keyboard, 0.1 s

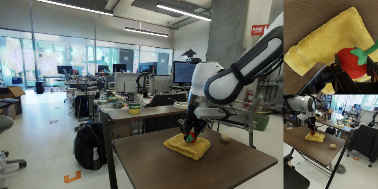R 234 304 595, -6 99 12, -97 -4 -24, 42. Camera 366, 1 17 98, 100 -3 0

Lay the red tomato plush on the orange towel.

> f2 x40
